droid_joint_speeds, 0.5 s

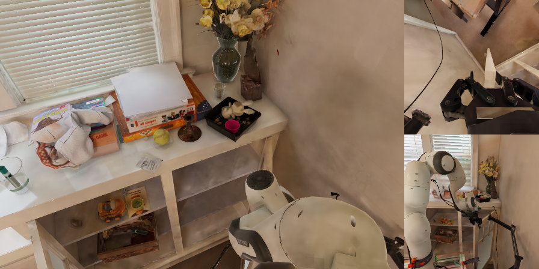R joints -65 11 13 -139 -36 149 32, 283 -403 -124, -19 -19 -96, 76 59 -27, 61. Camera 150 3 749, 54 -43 -72, -62 -79 0

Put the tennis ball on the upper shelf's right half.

[0.01, -0.13, 0.04, -0.02, 0.15, -0.10, -0.10, 0.30]
